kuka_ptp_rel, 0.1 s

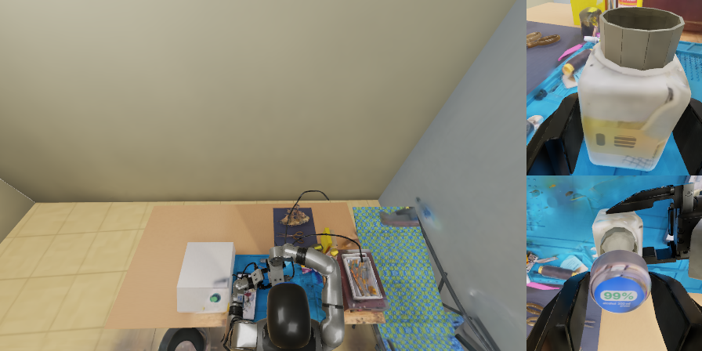R joints -116 -29 93 11 14 -26 75, 246 27 150, -1 -1 -100, -10 99 -1, 42. L joints -10 19 0 3 -7 -3 -65, 244 32 49, 31 -94 -17, -95 -31 0, 54. Camera -54 64 1114, 66 2 -75, 1 -100 -1

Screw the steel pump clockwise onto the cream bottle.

R: PTP_REL {A1 1.04, A2 0.72, A3 0.64, A4 -0.24, A5 -1.31, A6 0.75, A7 -1.20}
R: GRIP(0.0)
L: GRIP(13.7)
